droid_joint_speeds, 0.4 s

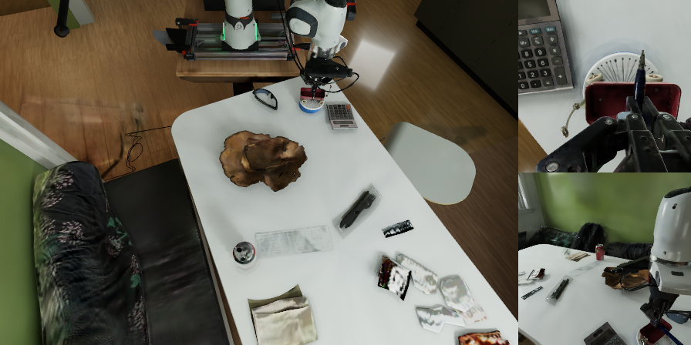R joints -13 15 49 -147 -30 157 -111, 336 293 103, 1 1 -100, -13 -99 -1, 10. Camera 1101 66 878, -45 1 -89, 1 100 0

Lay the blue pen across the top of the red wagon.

[0.09, 0.08, -0.12, 0.02, -0.14, 0.04, 0.09, 0.99]
